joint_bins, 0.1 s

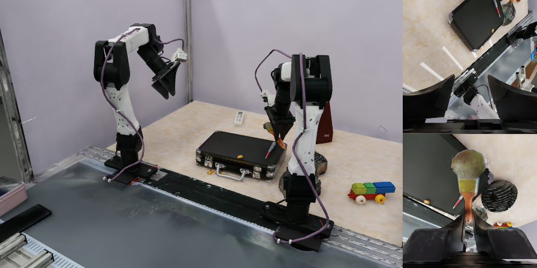R joints 28 96 77 -57 -3 -13, 289 -149 130, 19 18 -96, 64 -76 -1, 18. L joints 11 73 81 -91 41 38, 196 250 257, 22 -63 -75, -54 -72 44, 84. Camera -836 -459 670, 79 44 -42, 49 -87 0

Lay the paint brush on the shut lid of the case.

136 132 132 129 129 128 0 128 128 128 128 128 128 228
